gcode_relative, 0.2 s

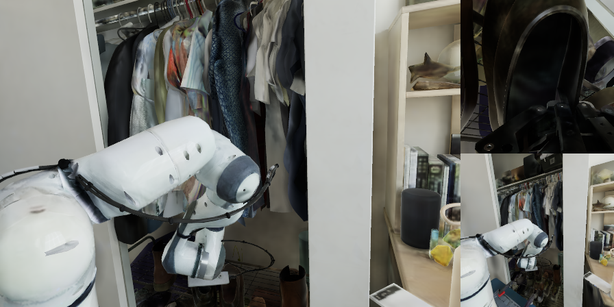R 559 239 -173, 19 48 -86, -75 63 19, 6. Camera -150 -413 481, 83 53 -17, 53 -85 -7

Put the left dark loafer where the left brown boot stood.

G91 G1 X0.3 Y-0.5 Z0.3 A0.0 B0.0 C0.0 S0.0
